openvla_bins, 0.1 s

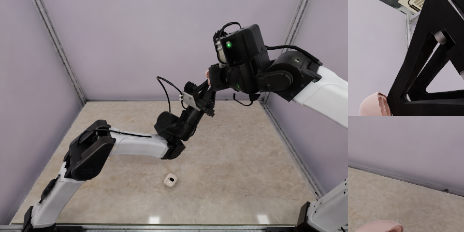R 136 -134 534, -12 -32 94, 96 -26 3, 24. L 118 -101 553, 51 -86 -5, 72 46 -52, 20. Camera 674, -2 -75 -67

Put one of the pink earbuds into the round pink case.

129 127 128 128 128 128 83 128 128 128 128 128 128 0
